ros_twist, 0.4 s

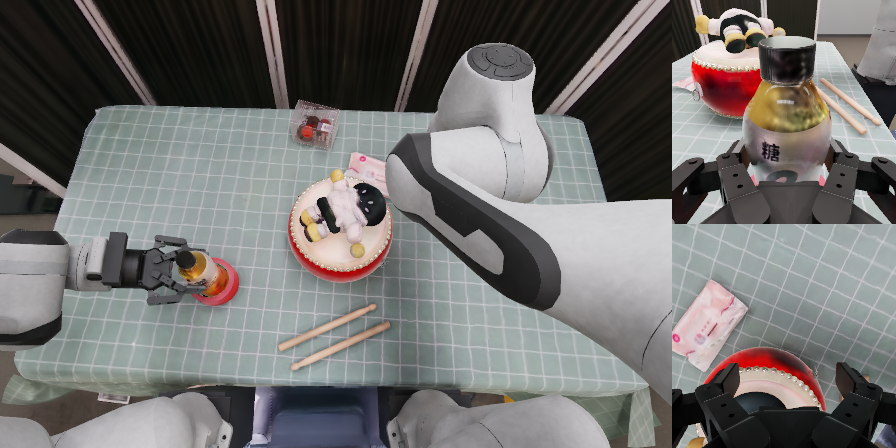R 418 -226 226, 0 0 -100, -95 -33 0, 85. L 303 222 119, 5 -93 -36, -100 -5 0, 61. Camera 116 -46 848, 37 -1 -93, -1 -100 1

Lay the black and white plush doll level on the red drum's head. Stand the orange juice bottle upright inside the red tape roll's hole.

right_twist: {linear: {x: 0.001, y: -0.002, z: 0.000}, angular: {x: 0.00, y: 0.00, z: 0.00}}
right_gripper: {position: 0.085}
left_twist: {linear: {x: 0.000, y: 0.000, z: 0.000}, angular: {x: 0.00, y: 0.00, z: 0.00}}
left_gripper: {position: 0.021}
